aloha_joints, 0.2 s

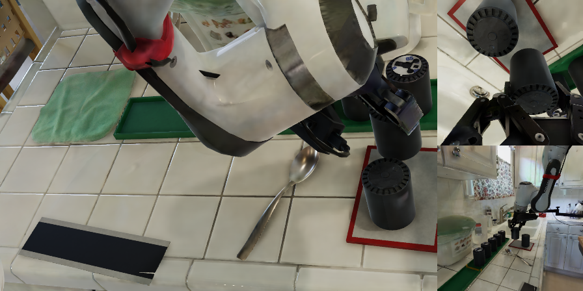R joints 16 25 -25 -136 -25 176 62, 556 -99 115, 26 -25 -93, 68 73 -1, 60. Camera 0 -202 708, 60 39 -70, 24 -92 -31
[0.278, 0.443, -0.433, -2.380, -0.434, 3.067, 1.084, 0.69]

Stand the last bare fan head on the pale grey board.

[0.160, 0.428, -0.367, -2.409, -0.448, 3.118, 0.971, 0.22]
